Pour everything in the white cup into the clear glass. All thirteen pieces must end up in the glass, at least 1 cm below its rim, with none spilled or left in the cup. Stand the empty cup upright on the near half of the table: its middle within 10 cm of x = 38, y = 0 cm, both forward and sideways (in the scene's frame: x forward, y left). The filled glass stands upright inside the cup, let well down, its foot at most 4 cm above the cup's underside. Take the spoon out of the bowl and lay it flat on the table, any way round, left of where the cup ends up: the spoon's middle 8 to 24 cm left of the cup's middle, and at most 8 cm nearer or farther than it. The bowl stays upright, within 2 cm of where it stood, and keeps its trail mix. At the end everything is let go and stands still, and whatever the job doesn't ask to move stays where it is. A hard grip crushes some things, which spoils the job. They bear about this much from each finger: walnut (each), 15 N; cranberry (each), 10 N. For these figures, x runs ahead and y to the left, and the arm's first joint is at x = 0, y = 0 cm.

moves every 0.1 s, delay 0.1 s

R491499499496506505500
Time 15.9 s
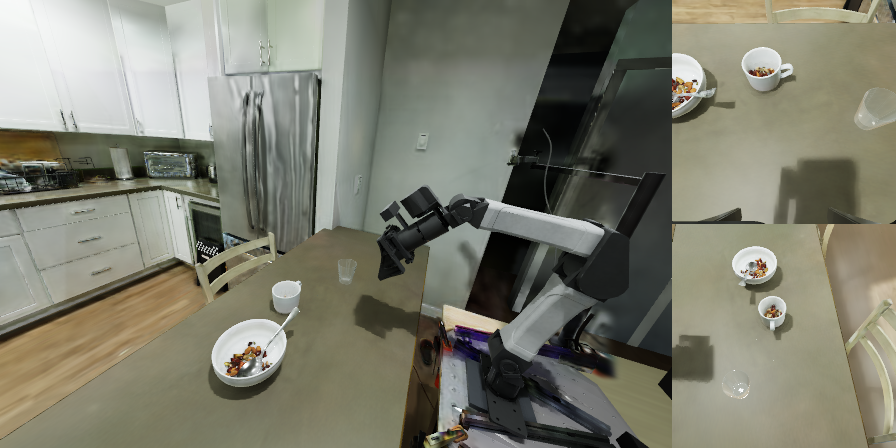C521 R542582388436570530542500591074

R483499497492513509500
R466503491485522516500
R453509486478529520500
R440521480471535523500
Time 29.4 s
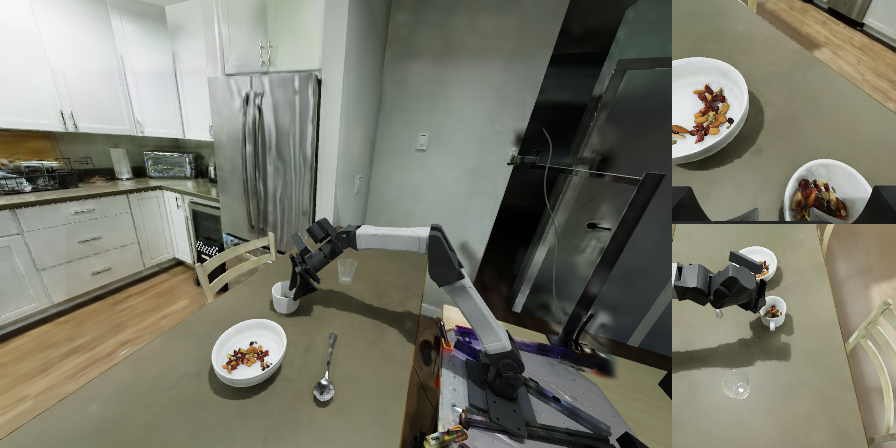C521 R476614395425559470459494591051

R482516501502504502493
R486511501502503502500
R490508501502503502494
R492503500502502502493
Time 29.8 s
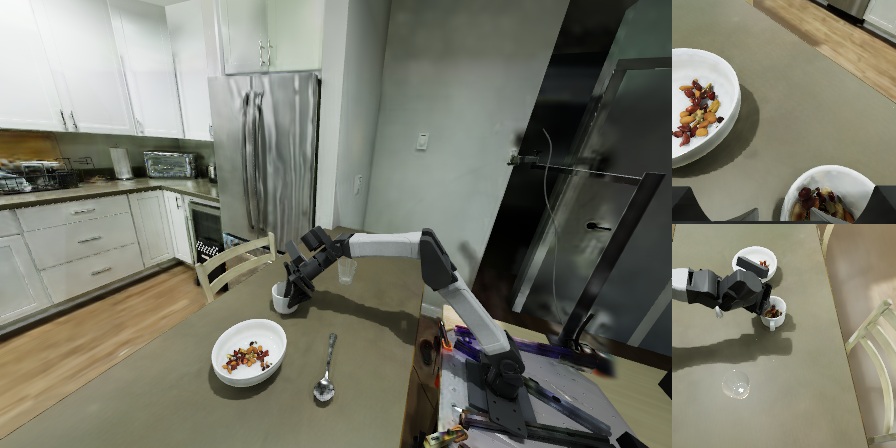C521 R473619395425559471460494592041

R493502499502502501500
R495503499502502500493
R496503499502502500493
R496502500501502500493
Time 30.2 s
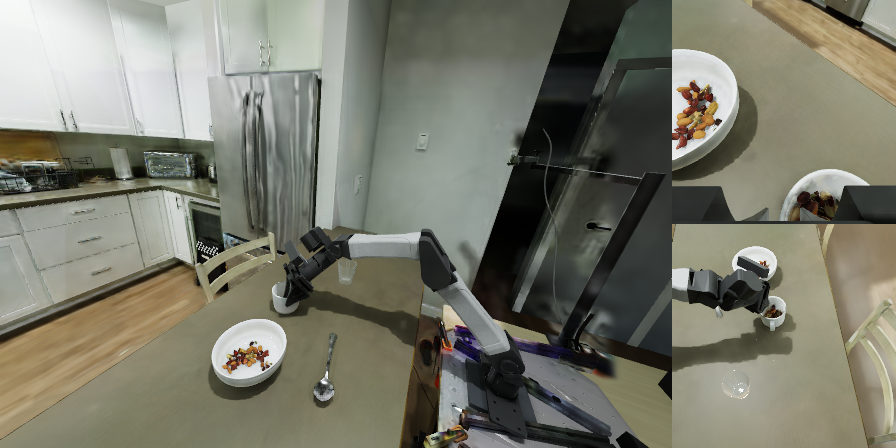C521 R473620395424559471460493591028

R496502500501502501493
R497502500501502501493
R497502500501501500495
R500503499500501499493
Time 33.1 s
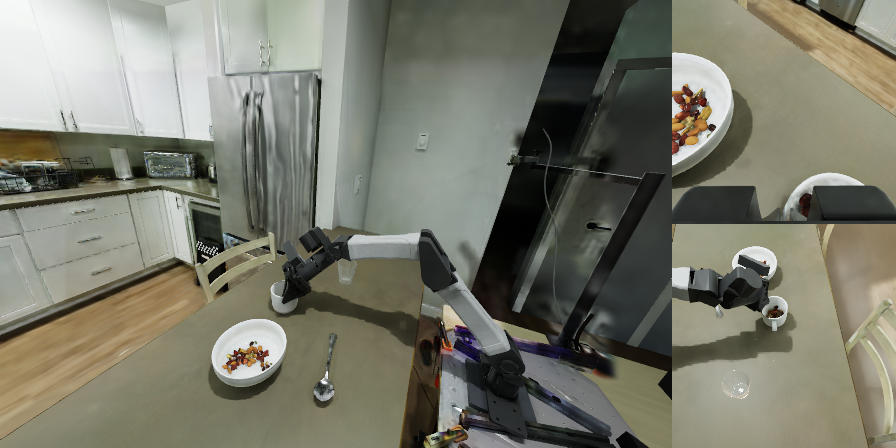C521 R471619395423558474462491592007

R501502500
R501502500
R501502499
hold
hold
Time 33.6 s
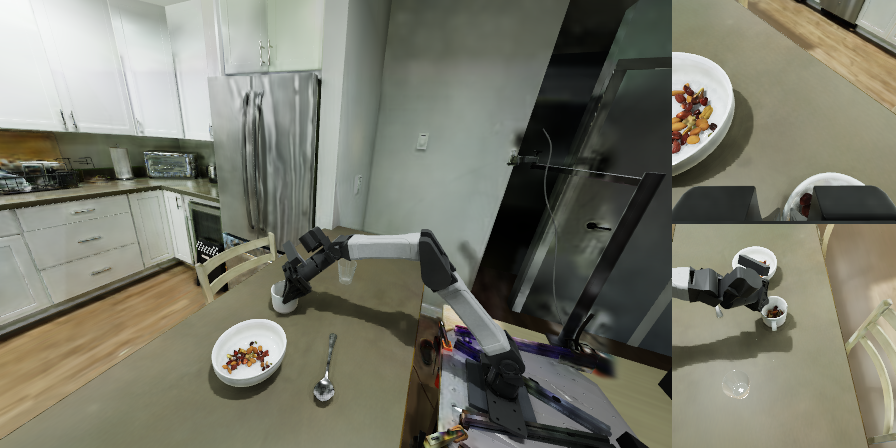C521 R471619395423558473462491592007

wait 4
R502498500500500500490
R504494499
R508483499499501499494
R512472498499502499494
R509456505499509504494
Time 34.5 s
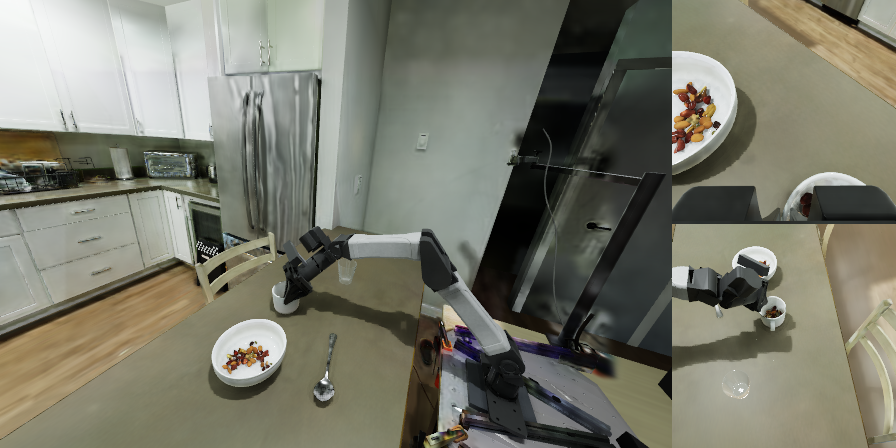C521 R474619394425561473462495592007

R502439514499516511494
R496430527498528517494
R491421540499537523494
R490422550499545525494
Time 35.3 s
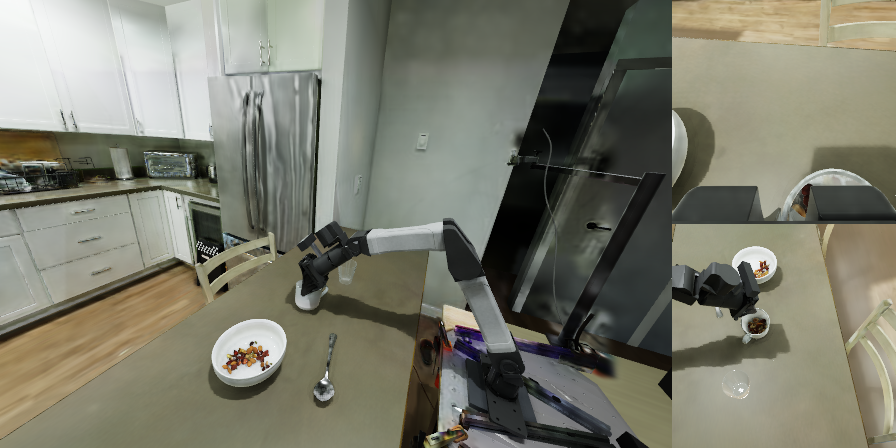C521 R486616403426566511525513596006

R497425560503553525495
R497421560504552526495
R498418559504552527496
R497414558505551527496
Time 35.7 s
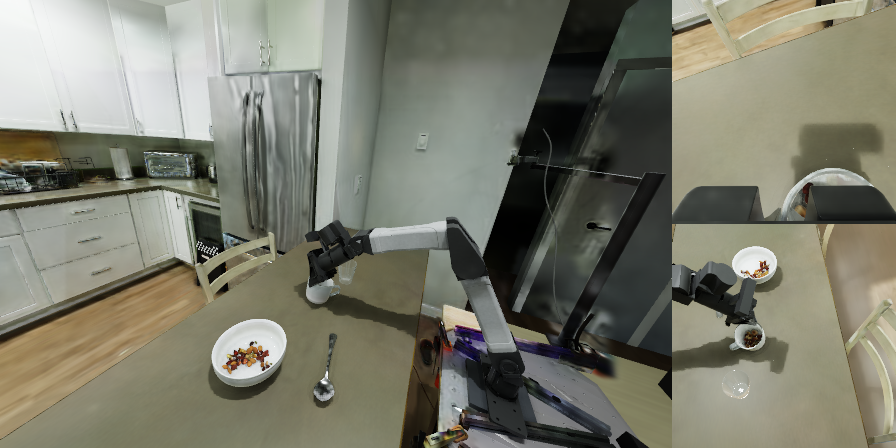C521 R493615415444569546574517565005

R492411558506550529496
R488417554507545527496
R490427548506539524496
R491438538507527519496
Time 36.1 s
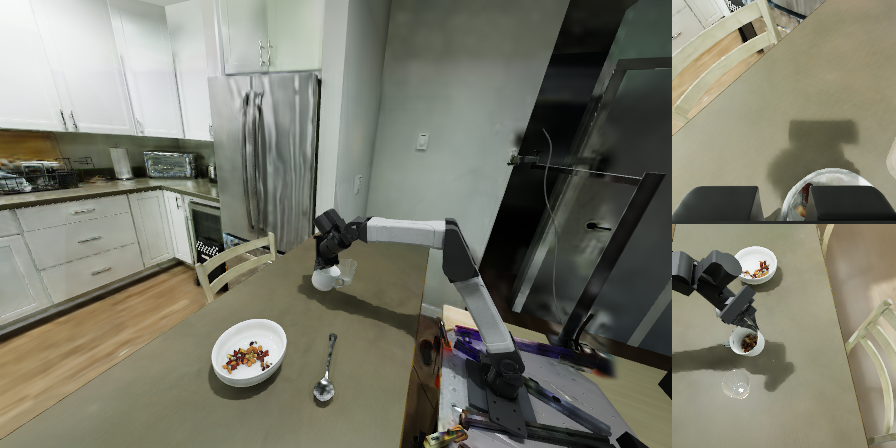C521 R493604427465565567594524525005

R491446529507517516496
R491449522508509515496
R488448519510504515496
R484446518511502517496
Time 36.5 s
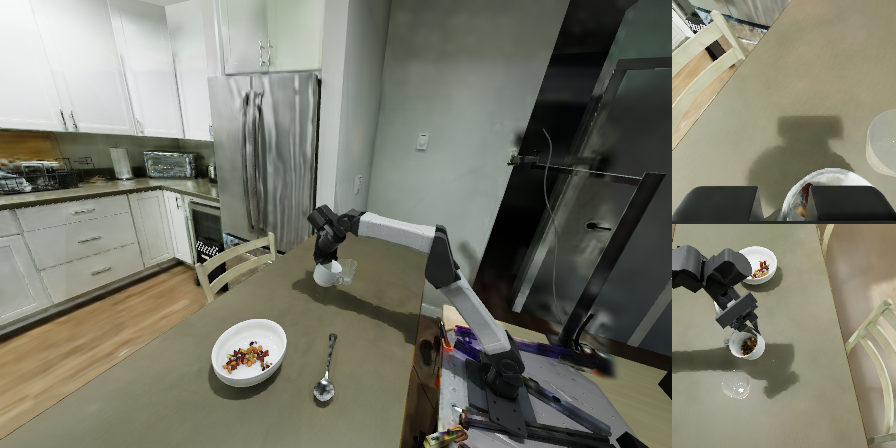C521 R496604429476568569597522512005

R480443519513501518496
R477441520514500520496
R477441521514500520496
R476443520513500520496
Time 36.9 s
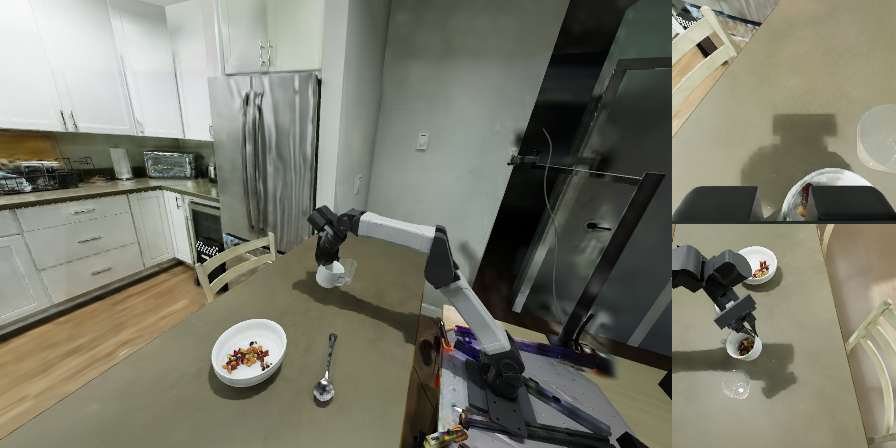C521 R497604429478569569597521510005

R477446518512500519496
R479454515511500517496
R482468510508499513496
R486478505505499510496
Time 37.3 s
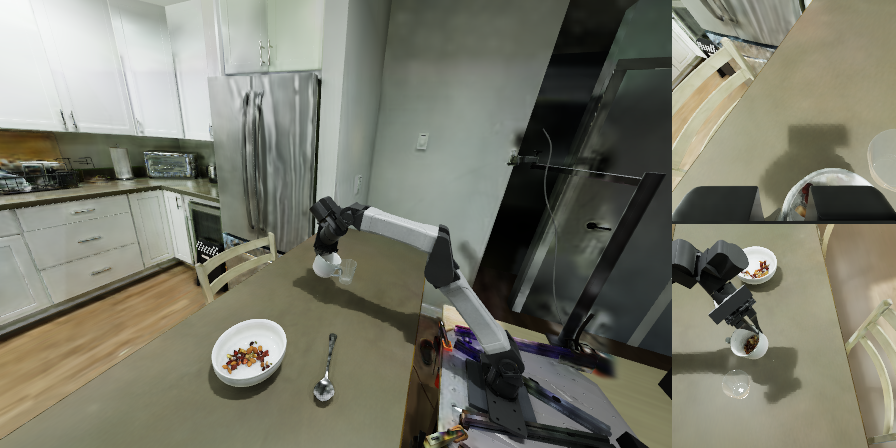C521 R494596433473561574595529511005

R489481503504499509496
R491483502503499508496
R493486501503499506496
R495493500501499504496
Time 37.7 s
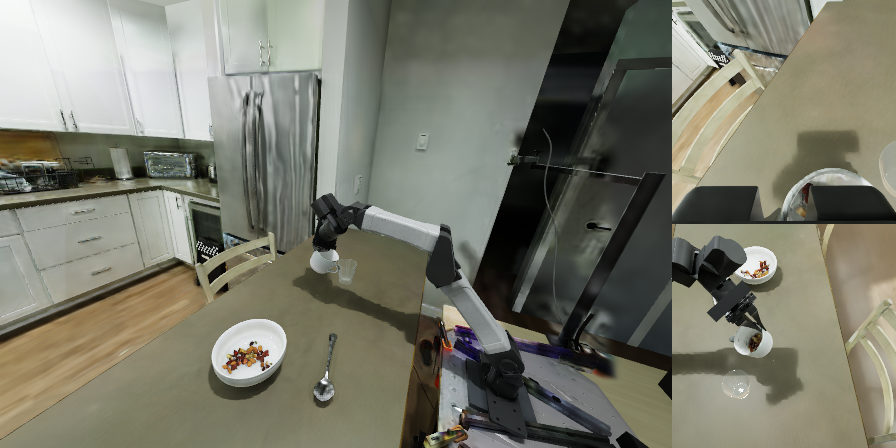C521 R492592434469557576593534513005

R497502499
R498509499
R499511498498500497496
R499508498
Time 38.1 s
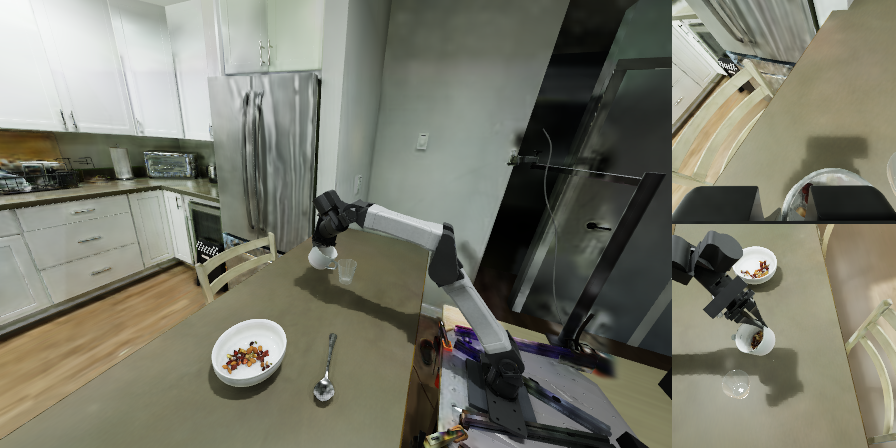C521 R491589435467555577592537513005

R500508498
R499508499
R499509499
R498508499
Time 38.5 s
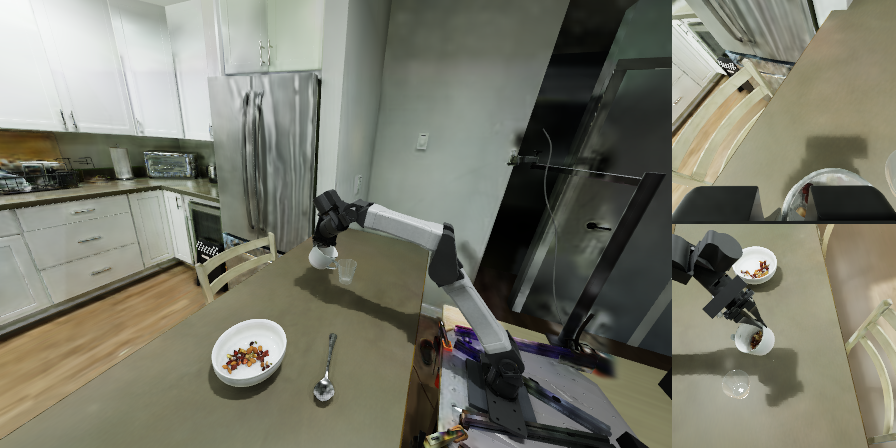C521 R491589434467555577592536513005

R498509499
R499509500
R500507500
R500504500
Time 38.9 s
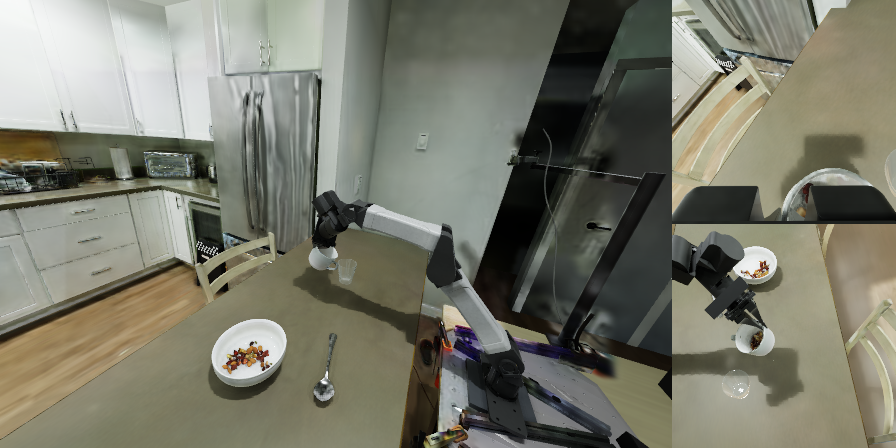C521 R491590434468556576593535513005

hold
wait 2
R494496506500501508496
R489490512499502514496
R485483527498505525496
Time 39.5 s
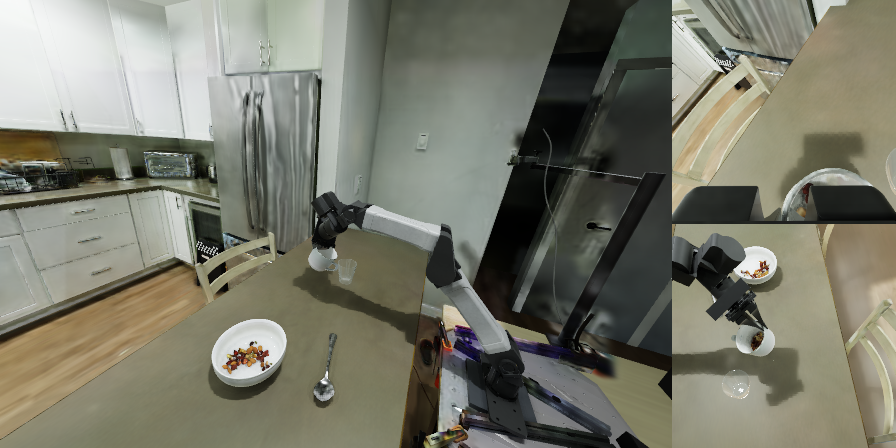C521 R490593434467557576592537512005

R485471542499509534496
R489462555500511544496
R494455560501511549496
R504443546504506552496
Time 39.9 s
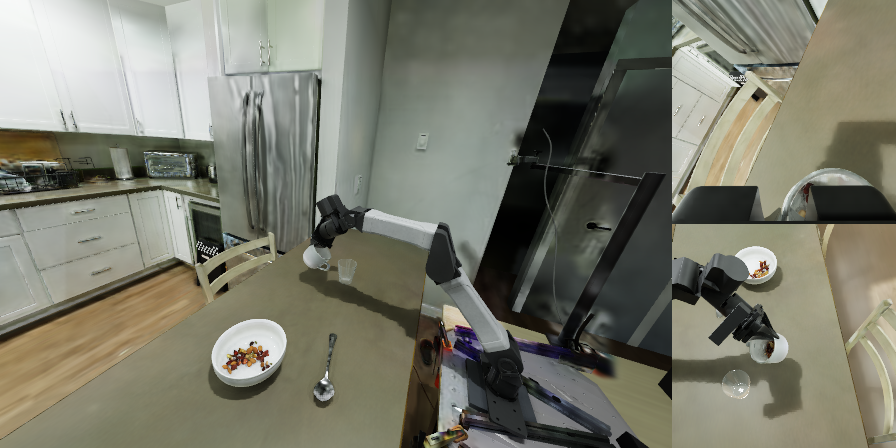C521 R488596449462551577579561499005

R510421531508503556496
R518408510512499556496
R521397498515497556496
R524403492515496553496
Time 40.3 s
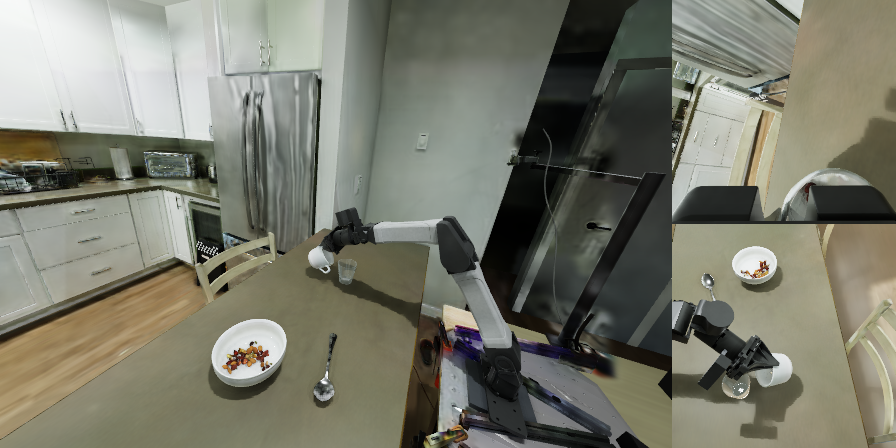C521 R496598456455542579558581491005

R527417491514496549496
R527434493512497543496
R527449494509497537496
R523456494508497533496
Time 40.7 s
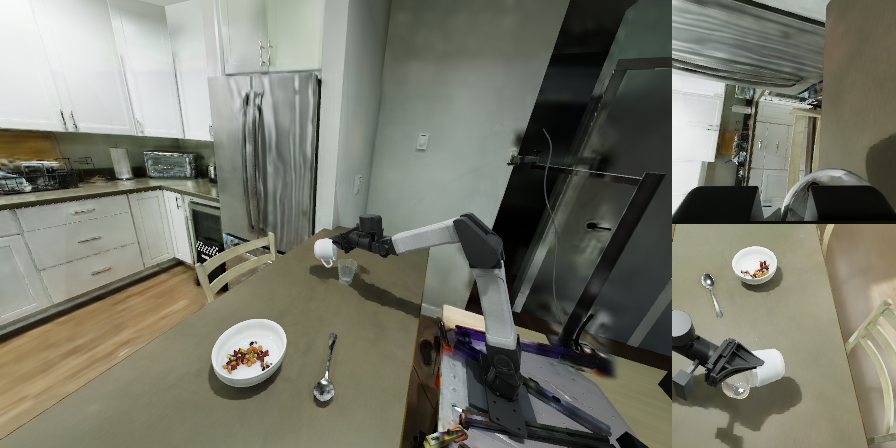C521 R505591455444519581525597494005

R520456492508497531496
R518452492509498529496
R516451492510498528496
R515452494509498526496
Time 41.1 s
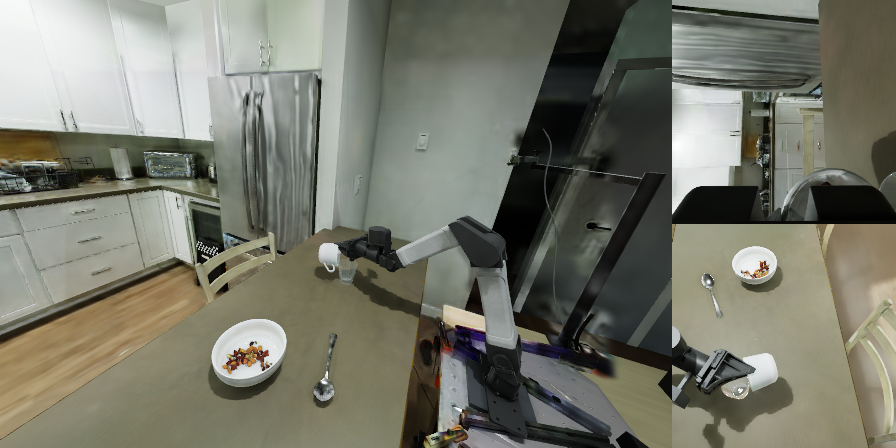C521 R510594454442513581512599492005

R515456495509499524496
R514460496508499521496
R513464496508499519496
R512467496507499519496
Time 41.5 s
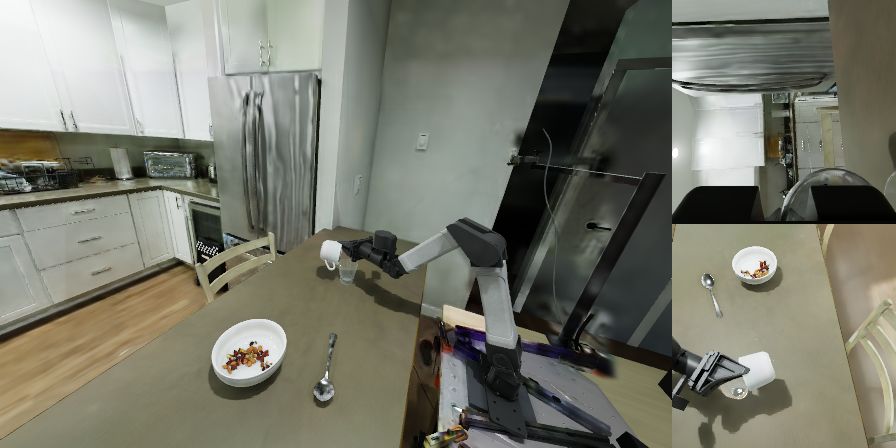C521 R513592454441503581498600494005

R512470496507499518496
R512472497507499518496
R512475497507498518496
R513477496507498519496
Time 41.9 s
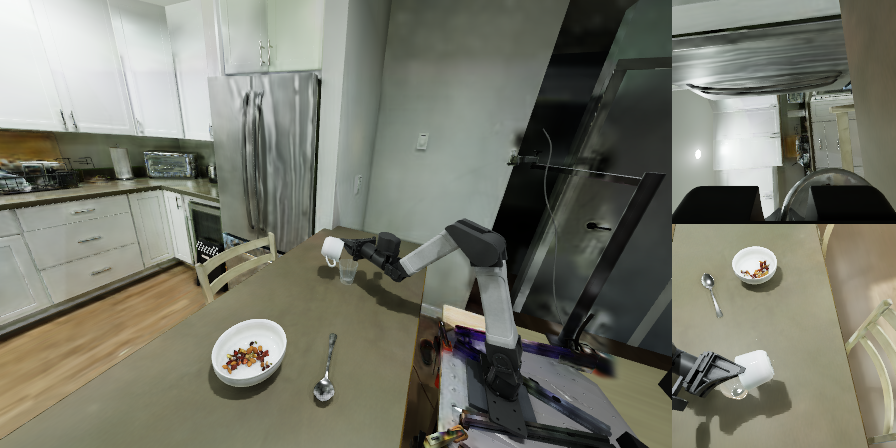C521 R515589454442495581488599497005

R514476495507498520496
R516476494507498522496
R518474493507498523496
R518478494506499522496
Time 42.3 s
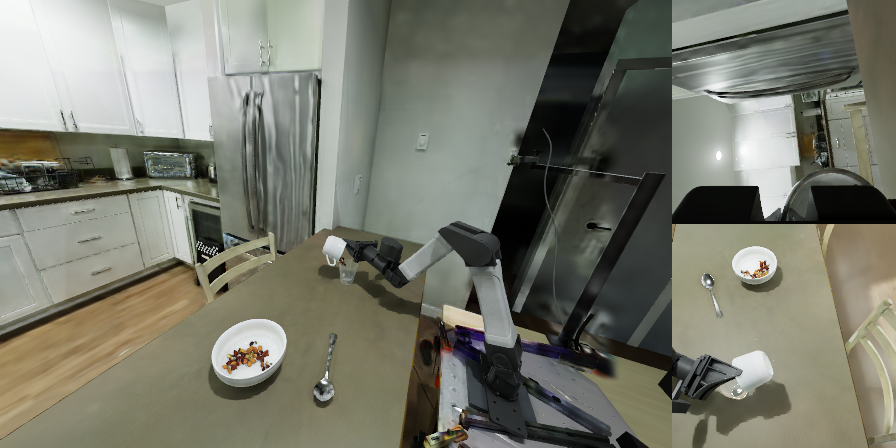C521 R517589453443487581476597498005

R517483495505499520496
R513489497503499515496
R511495498501499510496
R510493498501500508496
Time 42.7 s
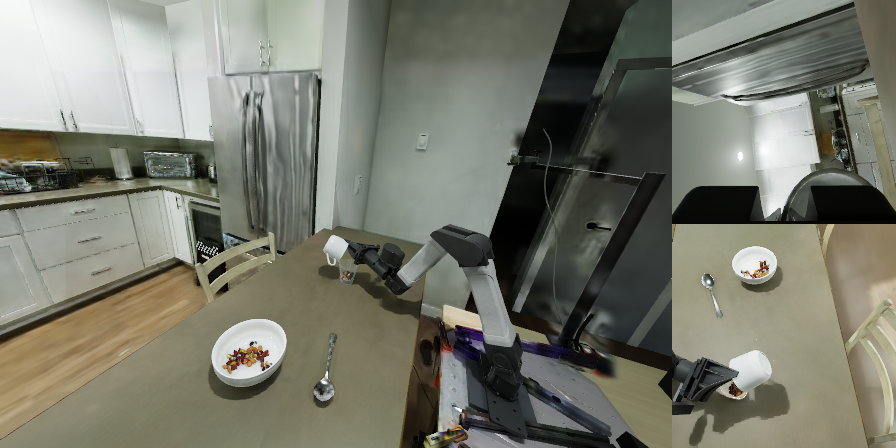C521 R519590453444483581467594497005

R509489498502500507496
R508486498503500507496
R508486498504500507496
R508486498504500507496
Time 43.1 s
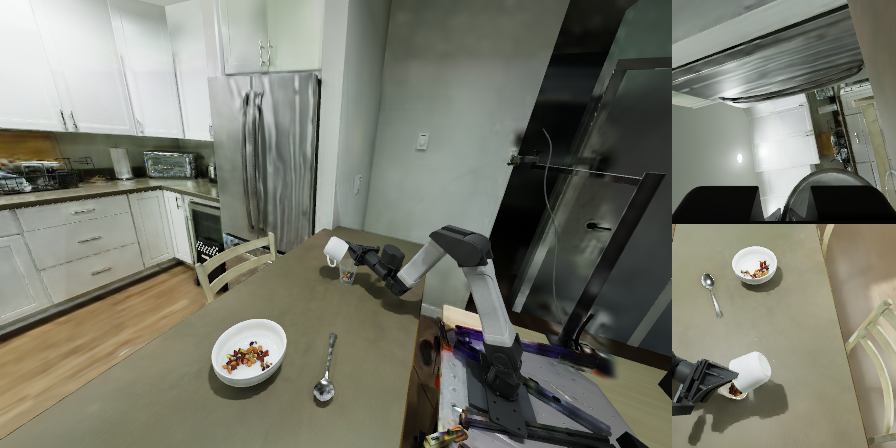C521 R519591453444484581467594496005

R508486498504500507496
R507487498503500506496
R505490498503500504496
R503493498502500503496
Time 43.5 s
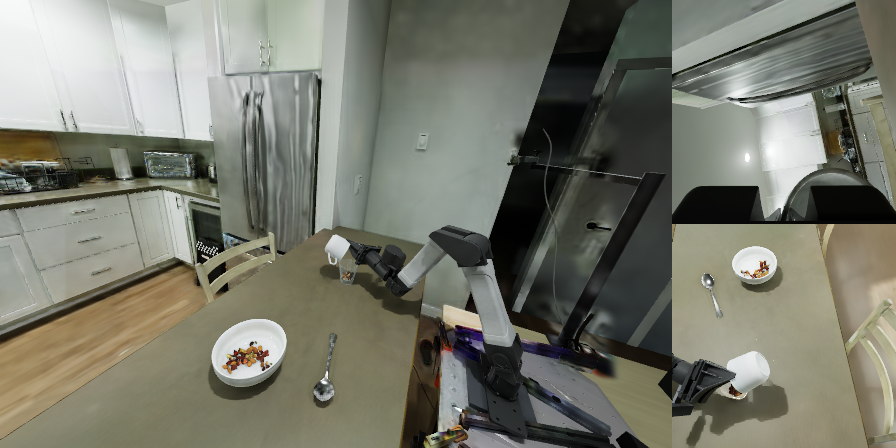C521 R521588453445479581462593498005

R501496498
hold
hold
hold
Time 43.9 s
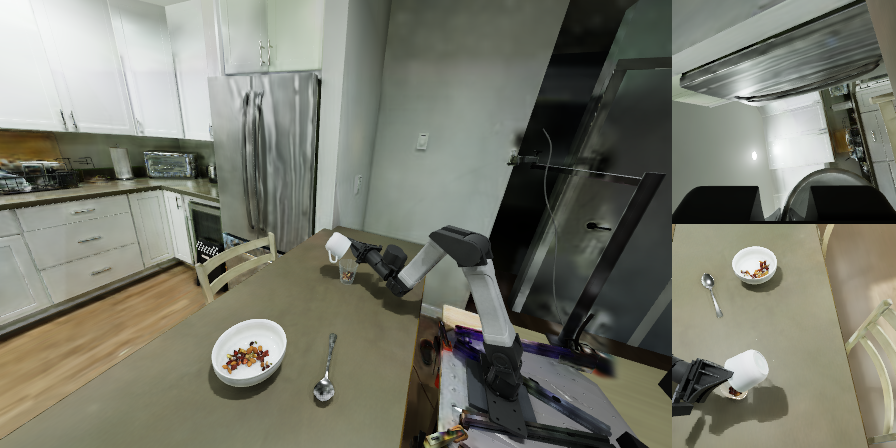C521 R521587453445477580460592500005

R499502500
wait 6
R499500500
R498498500499500498496
R497493500500500496496
R496487501500500495496
R491480501501501489496
R487471501502501484496
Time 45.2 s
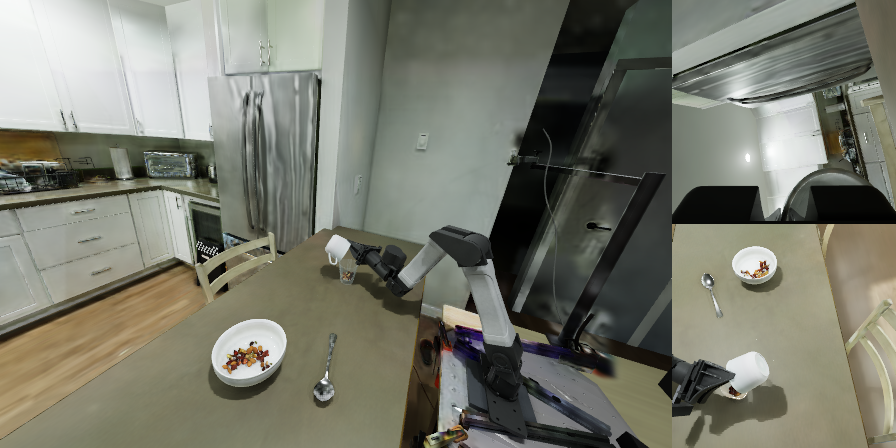C521 R520590454444483581466594496005

R476466502503501474496
R467468505503502464496
R455481502502500453496
R449498499499499443496
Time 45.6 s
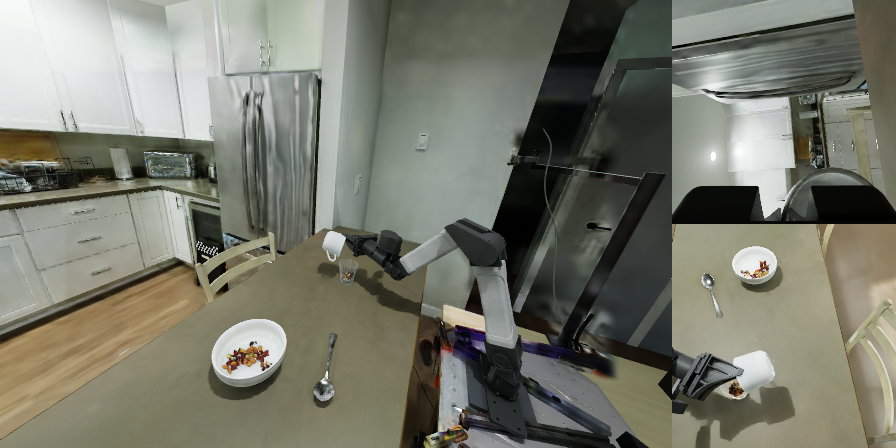C521 R511581456442495581492600500005

R457517488501495438496
R468532477504490436496
R491549460510482438496
R508560448514476439496
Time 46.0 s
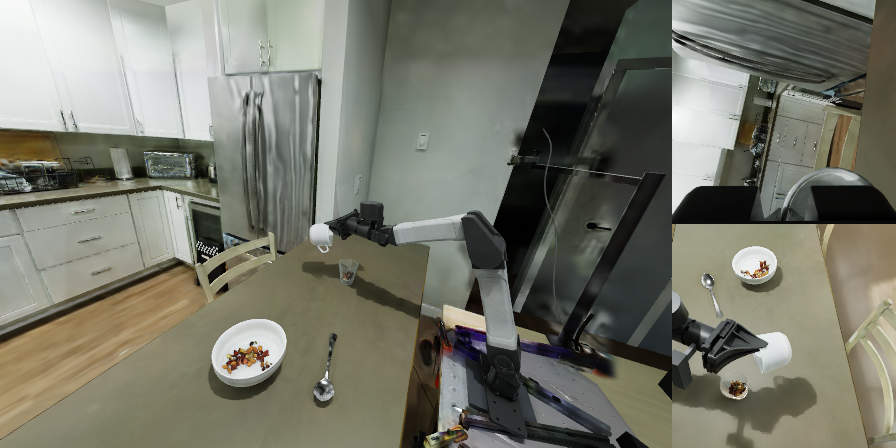C521 R497575450438516577539591512005

R524559435519470442496
R534538425523464449496
R537514422526461457496
R534498424528460463496
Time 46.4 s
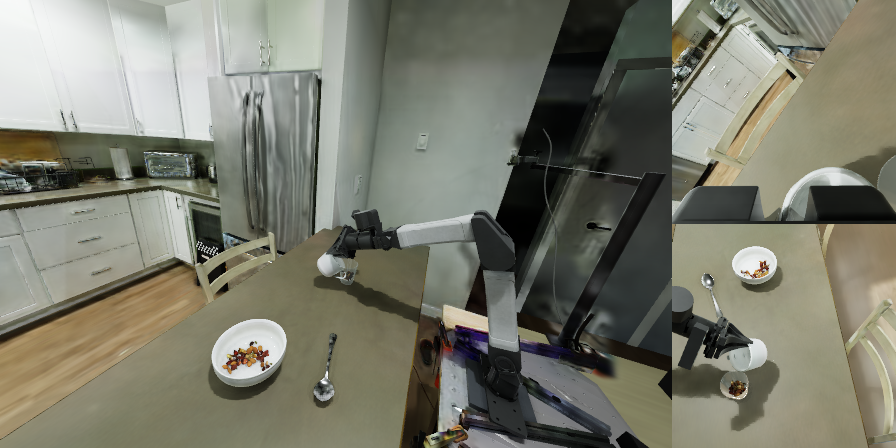C521 R505598430434544561573555539005

R531501427529460466496
R533516430527461464496
R535532433524464462496
R537541435522466461496
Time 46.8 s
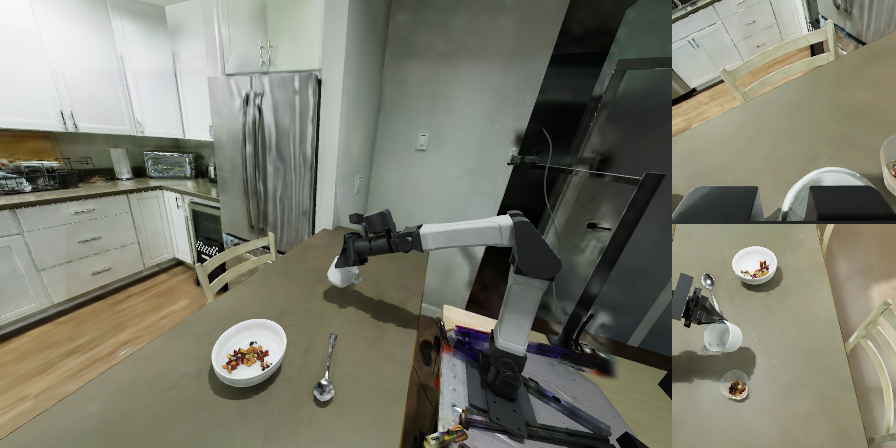C521 R511597411427549548564525572005

R531541445519471468496
R526536455517476475496
R519530475513485485496
R513525489510491492496
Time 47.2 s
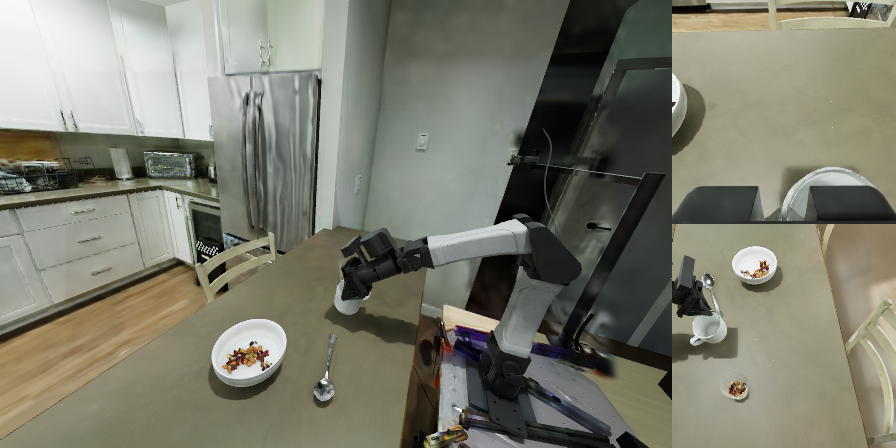C521 R517611390430563533542499591005

R510519500508496495496
R507512504507498497496
R505506504505498497496
R509510503504499495496
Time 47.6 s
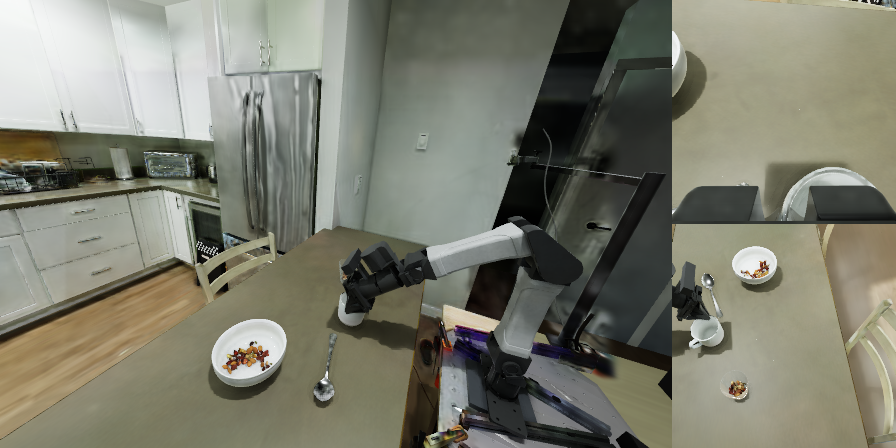C521 R519618388431565532538495592005

R510510501503498494496
R510510500503498494496
R511510500503498494496
R511510500502498493496
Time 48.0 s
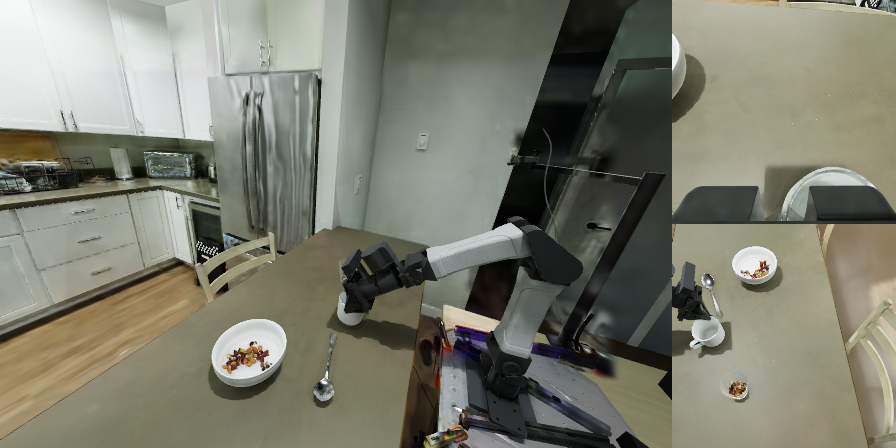C521 R519618388431564533538494592005

R511510500502498493496
R511510499502498493496
R511510499502498493496
R510509499501499494496
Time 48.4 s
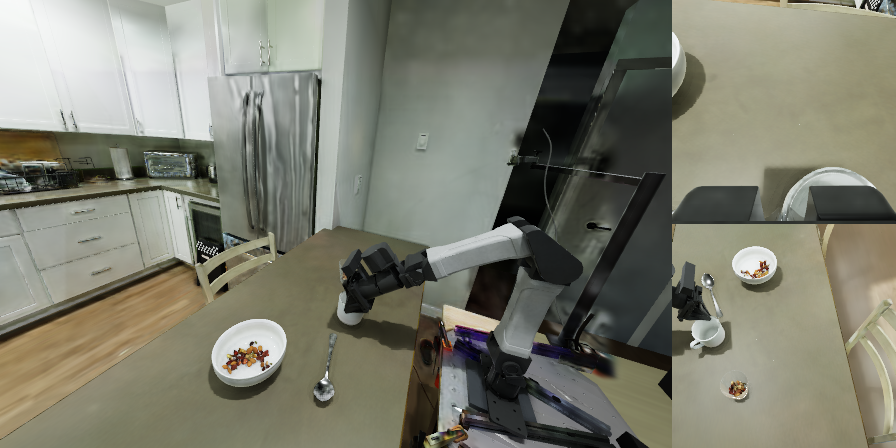C521 R519618389431564533537492593005

R510508499500500494496
R509508499500501495496
R509508499499501496496
R508507499499501496496
